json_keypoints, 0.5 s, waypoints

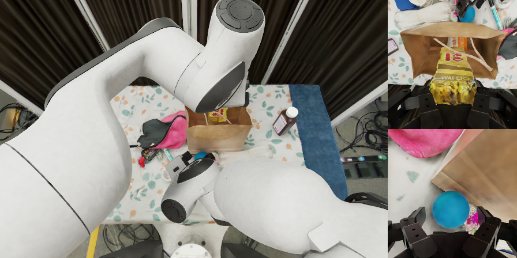R 411 -30 55, 58 -19 -79, 44 -74 50, 77. L 538 -81 333, 19 1 -98, -7 100 0, 50. Camera 206 -37 874, 38 4 -92, 4 -100 -3
{"right": {"points": [341.4, -8.1, 150.3, 389.9, 5.7, 31.1, 432.8, -66.5, 79.6]}, "left": {"points": [514.6, -82.8, 451.2, 535.4, -46.6, 333.5, 540.1, -116.1, 333.5]}}

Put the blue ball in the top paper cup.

{"right": {"points": [352.1, -11.5, 133.0, 400.9, 2.1, 13.9, 443.7, -70.1, 62.7]}, "left": {"points": [519.5, -71.0, 338.3, 539.0, -52.0, 216.3, 541.7, -121.2, 226.0]}}
